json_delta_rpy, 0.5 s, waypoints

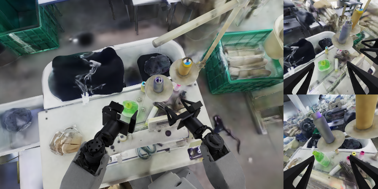R 364 -237 337, 93 2 -36, -10 -95 -31, 89. L 454 -51 396, 39 -73 -56, -84 -53 11, 83. Camera 329 -40 1041, 21 -14 -97, -55 -83 0

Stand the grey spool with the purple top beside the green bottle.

{"right": {"position": {"x": -0.8, "y": 1.8, "z": -2.0}}, "left": {"position": {"x": 15.3, "y": -143.7, "z": -10.4}, "rotation": {"roll": 6.2, "pitch": -0.6, "yaw": -21.2}, "grip": 0.87}}
